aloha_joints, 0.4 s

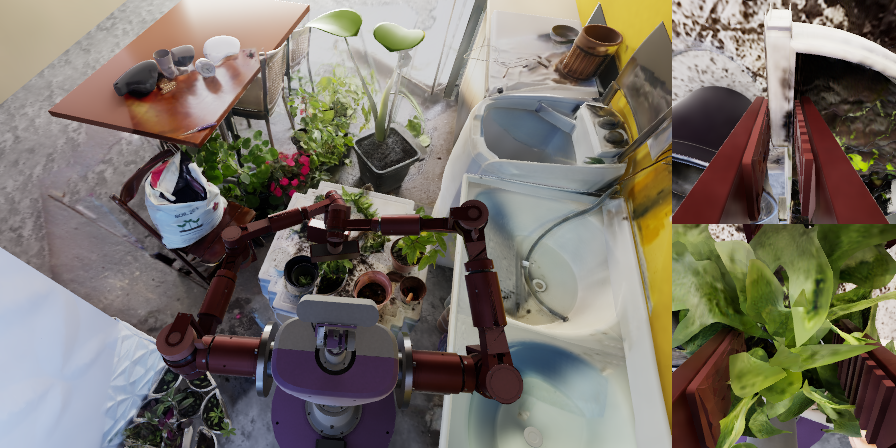R joints 21 100 -14 -82 98 74 79, 414 34 225, 26 4 -96, 19 -98 1, 40. L joints 8 93 -2 -59 -95 98 -51, 488 68 111, -27 5 -96, -20 -98 1, 11. Camera -193 -12 1383, 55 4 -84, 8 -100 1
[0.139, 1.631, -0.043, -1.023, -1.651, 1.716, -0.890, 0.12, 0.360, 1.738, -0.246, -1.424, 1.709, 1.288, 1.381, 0.43]

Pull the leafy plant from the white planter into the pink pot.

[0.139, 1.631, -0.043, -1.023, -1.651, 1.716, -0.890, 0.00, 0.352, 1.728, -0.224, -1.425, 1.699, 1.310, 1.373, 0.38]
